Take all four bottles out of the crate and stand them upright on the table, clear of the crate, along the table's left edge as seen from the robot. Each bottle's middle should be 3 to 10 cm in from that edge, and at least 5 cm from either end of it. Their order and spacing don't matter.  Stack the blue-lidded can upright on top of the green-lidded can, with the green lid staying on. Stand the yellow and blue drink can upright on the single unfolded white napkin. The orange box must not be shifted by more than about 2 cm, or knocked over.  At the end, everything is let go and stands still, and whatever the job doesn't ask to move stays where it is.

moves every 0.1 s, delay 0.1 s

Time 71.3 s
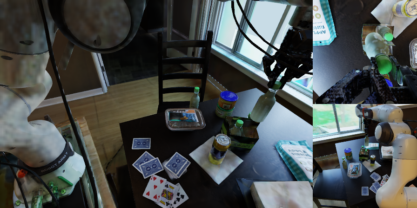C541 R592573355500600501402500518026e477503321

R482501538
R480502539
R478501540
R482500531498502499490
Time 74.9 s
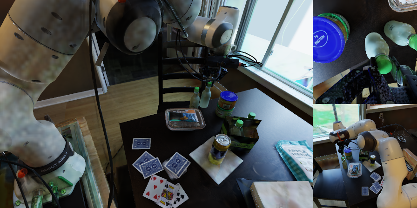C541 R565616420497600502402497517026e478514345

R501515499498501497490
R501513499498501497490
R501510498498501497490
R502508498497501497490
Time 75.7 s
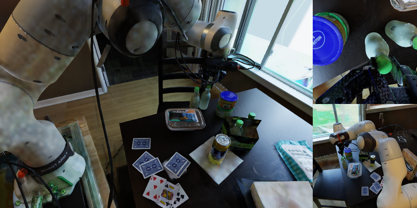C541 R565619421498600501402498517026e479516346

R500504499
R500502499
hold
hold
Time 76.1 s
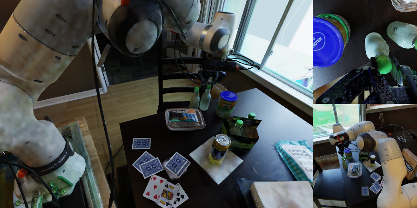C541 R565620420499600500402499518026e479516346

hold
hold
R500499500500500500520
R500499500500500500520
R500499500500500500520
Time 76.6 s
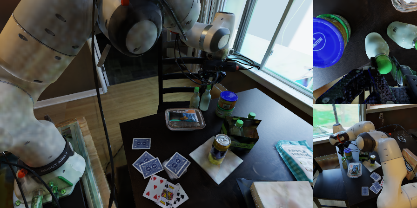C541 R565620420500600500402500518029e479516346

R500499499500500500512
R500482498
R501465497
R507460485
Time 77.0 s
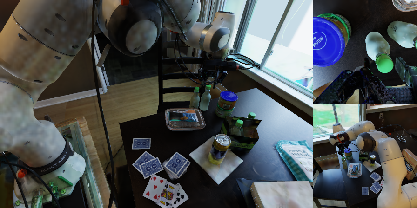C541 R566619421500600500402500518046e479515346

R511462473
R513470464
R515483459500499503500
R515493458501498504500
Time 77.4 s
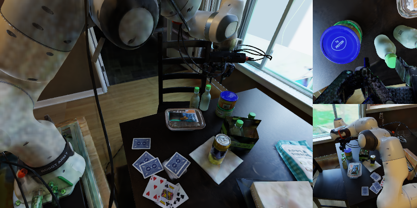C541 R571608414503600499402503520046e477511343

R514499458501498504500
R507501470501498505500
R507501471501497505500
R508500470502497504500
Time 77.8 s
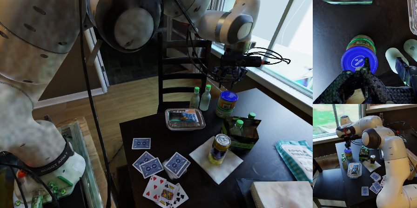C541 R578607401503600499402504520046e479510338

R512500466502497504500
R510500473502498504500
R512499471502498504500
R513499471502498504500
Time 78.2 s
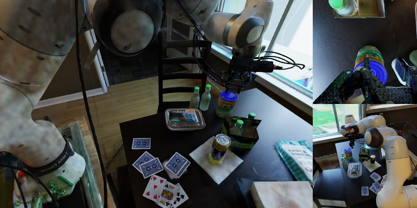C541 R583607391503600498402503520046e480510334

R516500467502498504500
R513502475503498504500
R515504474503498504500
R516505474503497504500
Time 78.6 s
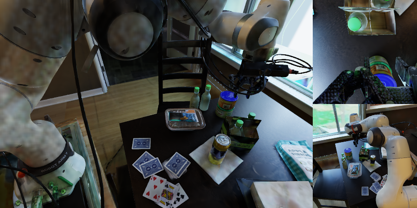C541 R588605380503600497402504520046e481511330

R516506474503497504500
R516506477503498504500
R510506487504498504500
R507509492504498504500
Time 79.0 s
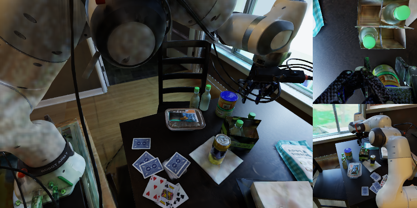C541 R593606371503600497402503519046e483513328

R505513496503498503500
R504514496503498503500
R504514496503498503500
R505513496503498503500
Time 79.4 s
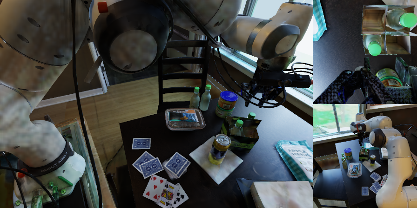C541 R595608368502600497402503520046e484515327

R506512497503498503500
R506512497503498503500
R505512497503498503500
R504511498503498503500
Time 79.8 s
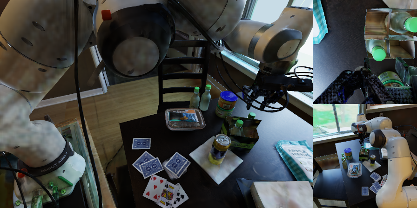C541 R596610366502600497402503520046e485517326

R502508499503498503500
R501506501503498503500
R500505502503497502500
R499505503503497503500
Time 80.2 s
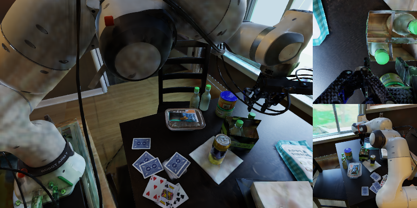C541 R597611365502600497402502520046e486518326

R499505503503498503500
R499504503503499502500
R500503502503499502500
R500502502
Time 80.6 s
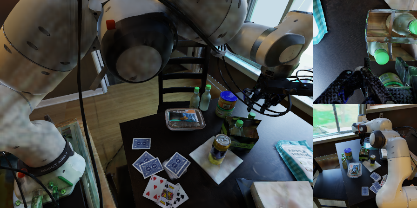C541 R597612365501600499402501518046e486519326

hold
R499499502
R499499502
hold
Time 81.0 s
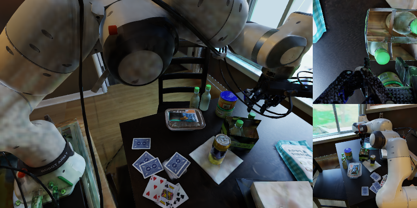C541 R597612366500600501402499517046e487520326

hold
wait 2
R499506499
R498511499
R498514499
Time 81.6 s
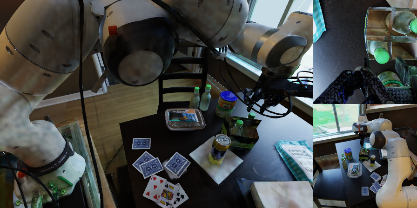C541 R597612366499600501402499517046e487520326

R499515499
R500514500
R501513500
R502512500
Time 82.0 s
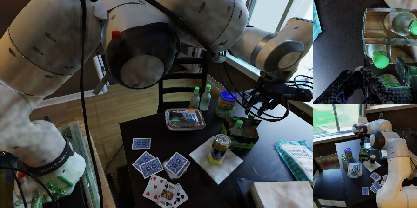C541 R596616366497600501402497517046e487522326

R502512500
R502511499
R502508499
R502505499499500497500
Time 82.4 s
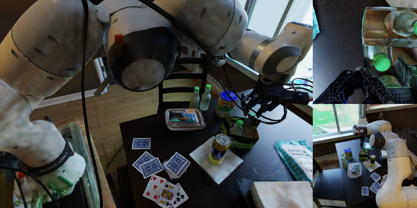C541 R596619366497600501402497517046e488523326

R502503499499500497500
R502502498499500497500
R500502497
R499501496
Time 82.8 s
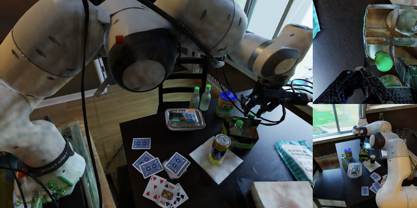C541 R597620367499600502402498517046e488523326

R499499496
R498496497
R498495498
R499496499
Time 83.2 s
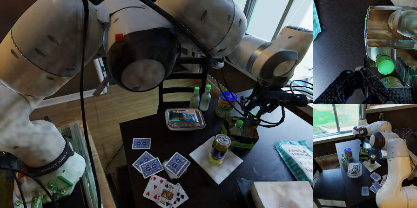C541 R597621366500600501401500517046e488523326

R499498499
hold
hold
hold
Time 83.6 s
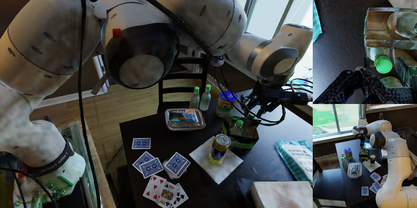C541 R596620365500600500402500517046e487521325

hold
hold
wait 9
R501500501500500500460
R501500501500500500460
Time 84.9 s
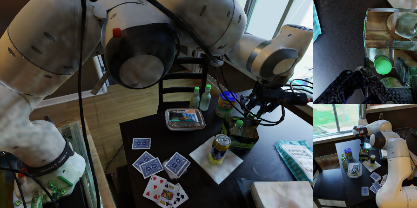C541 R596620365500600500402500517044e487521325

R501500501500500500460
R501500501500500500468
R501499501500500500475
R501499501500500500475
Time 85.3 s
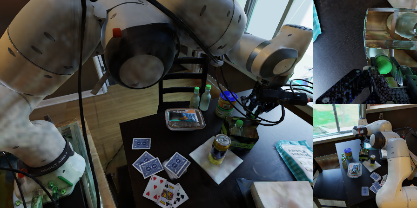C541 R596620365500600500402500517026e487521326

R498485502500500500475
R496471503
R495451502
R494433501
R493422500
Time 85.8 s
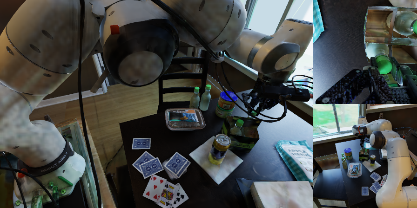C541 R597614366501600500402501517026e486519326

R492418500
R491420500
R491423501
R491431502502500503490
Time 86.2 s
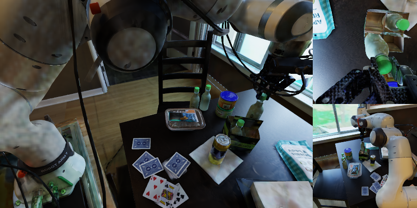C541 R597592366502600498402502518026e483513326

R492438503502499503490
R493459503502499503490
R494477504503498502490
R494491503503498502490
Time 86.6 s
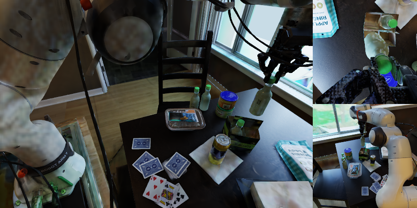C541 R597575365502600498402502519026e482511328

R494498503503498503490
R494498502503498503490
R494498502503498503490
R496497501502498502490
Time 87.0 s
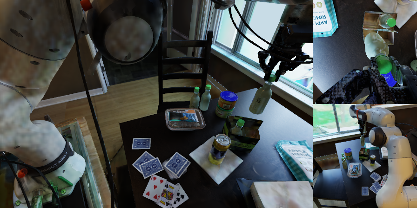C541 R596574366501600498402501519026e482511328

R498497500
R499498499
hold
hold
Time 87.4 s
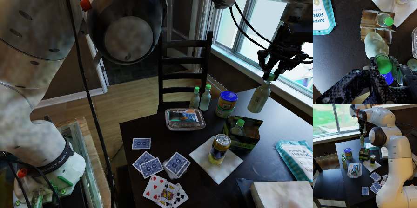C541 R595573366500600500402500518026e482511328

hold
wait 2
R485500503
R470500506
R464500506
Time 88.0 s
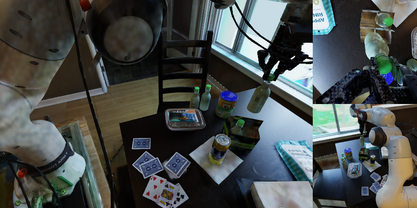C541 R595574367499600500401499517026e481510327

R453498505
R446497503
R441498502498502499490
R448499499498503499490
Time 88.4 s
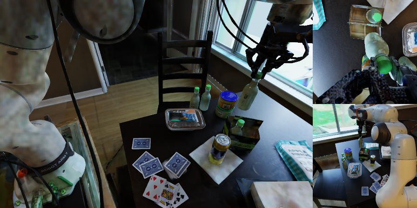C541 R585573371498600502401498515026e475500325

R447500498498503498490
R446501498498503498490
R442502499498503498490
R450501498498503498490
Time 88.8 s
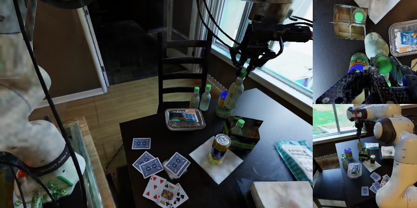C541 R572573373497600502401497515026e465490323

R450500498498503497490
R449500498499503497490
R445500499499503497490
R453500497499503497490
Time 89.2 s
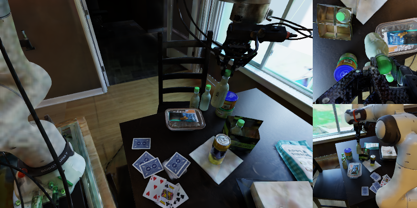C541 R560573375497600502401497515026e455483323

R452499497498503496490
R451499498498503496490
R448499499499503496490
R455499498499503496490
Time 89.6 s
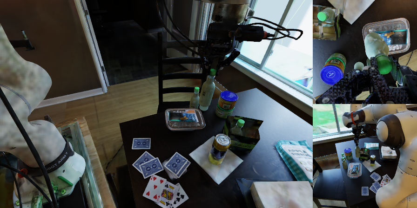C541 R547573377496600501401496515026e445477324

R455499497498504496490
R453499497498504496490
R450500499499503496490
R457499499499503496490
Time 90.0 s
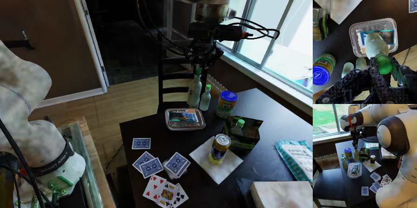C541 R534573379496600501401496515026e435473325

R456499499499503495490
R455498499499503495490
R451499500499503495490
R459499498498503495490
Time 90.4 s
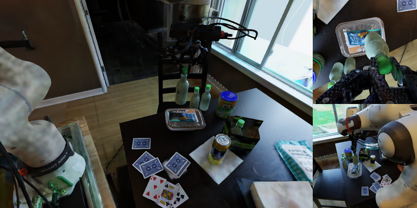C541 R522573381496600501401495515026e424471325

R458499498498503495490
R457499499499503495490
R453499500499503495490
R461499499499503495490
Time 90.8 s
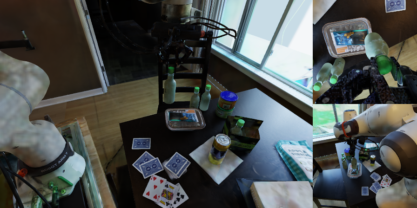C541 R509573384496600501401495515026e413470326

R460504498499503495490
R459509498499504495490
R456513499499504495490
R465512497499504495490
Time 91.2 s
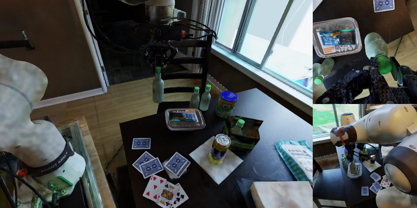C541 R497575386495600501401495514026e403471325

R470519496499503495490
R474527496500503495490
R474535497500503495490
R480531496500504495490
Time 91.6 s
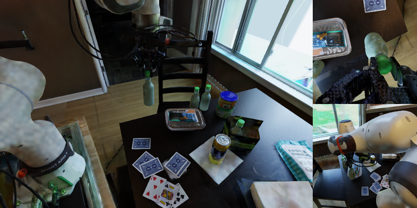C541 R487581387496600500401496514026e397472324

R483534496500504495490
R485536496500504495490e500500497
R485541497500503496490
R488536498500503497490
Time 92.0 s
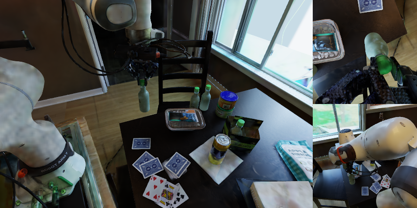C541 R481591387497600500401497515026e396472324

R489539499500502497490
R490542501500503497490
R489544501500502498490
R489540501
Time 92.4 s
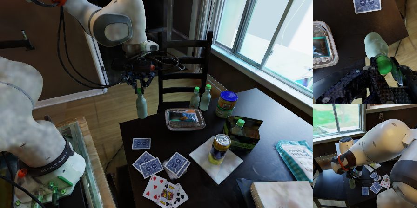C541 R477602387498600500401498516026e401471325

R493535500
R497529499500502497490
R500525498499502497490
R501521497499502497490
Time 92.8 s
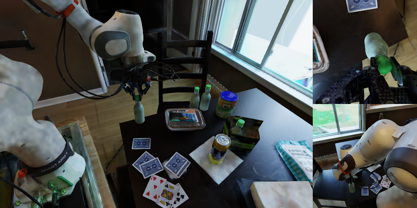C541 R473612389497600501401497516026e408471327

R502517497499502497490
R503515497499501497490
R503513496499501497490
R502513496499501497490
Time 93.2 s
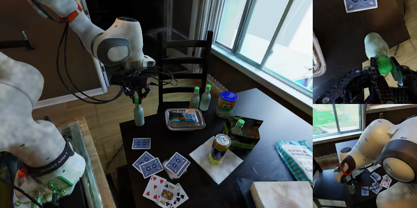C541 R473616389497600501401497516026e413471329

R502513496500501497490
R502511496500501497490
R502508496500501497490
R502505496499501497490
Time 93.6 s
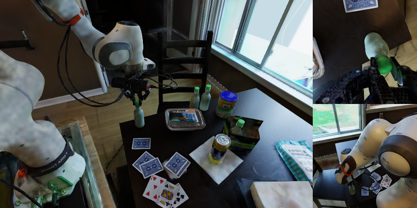C541 R473619389497600501401497516026e417471330

R502503496499501497490
R503502496499501496490
R503501497499501496490
R502501496499501497490
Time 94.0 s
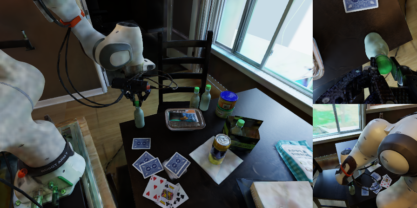C541 R473620389498600501401498517026e418471330

R501501497
R501500497
hold
hold
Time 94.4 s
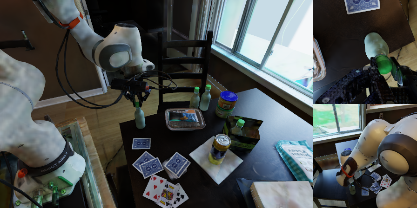C541 R473620388500600500402500517026e418471330

hold
hold
R500499500500500500520
R500498500500500500520
R500498500500500500520
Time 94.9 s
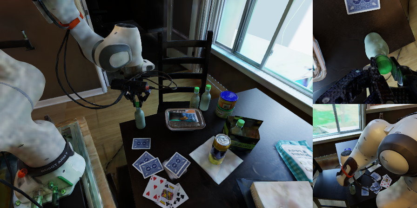C541 R473620388500600500402500517029e418471330

R500498500500500500512
R501481499
R501465499
R514461495
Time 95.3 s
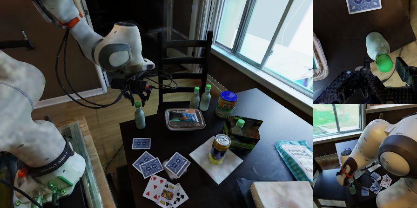C541 R474619388500600500402500518046e415471330

R526462493
R534469490
R538482488501499503500
R542492486501499504500
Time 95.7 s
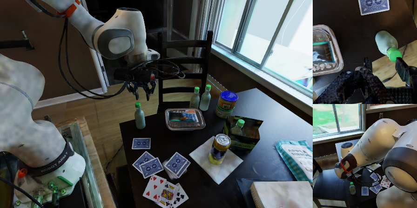C541 R482608386503600500402503519046e408471327

R545499486500498504500
R535504491500498505500
R535507493501498505500
R537508494501498506500
